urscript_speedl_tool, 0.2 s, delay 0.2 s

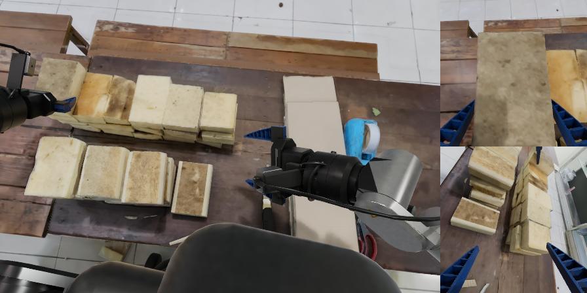R 68 631 171, -70 63 33, -5 -51 86, 100. L -441 704 359, 8 79 61, 99 0 -13, 101. Camera 883, 0 95 30, 100 0 0

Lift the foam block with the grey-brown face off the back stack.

speedl(in_tool([0.000, 0.000, 0.000, 0.00, 0.00, 0.00]), a=5) # right
rq_move(0) # right
speedl(in_tool([-0.002, 0.003, 0.001, 0.01, 0.02, 0.00]), a=5) # left
rq_move(105) # left
